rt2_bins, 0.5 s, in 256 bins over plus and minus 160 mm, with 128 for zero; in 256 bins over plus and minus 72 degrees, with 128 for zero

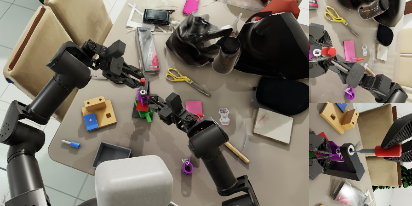R 527 -6 135, 60 67 -44, 75 -67 1, 4. L 539 22 261, -5 -76 -65, -100 7 -1, 19. Camera 32 -48 1164, 42 2 -91, 7 -100 1

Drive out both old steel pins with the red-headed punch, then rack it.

0 128 128 128 128 128 128 255 128 128 121 128 128 128 255
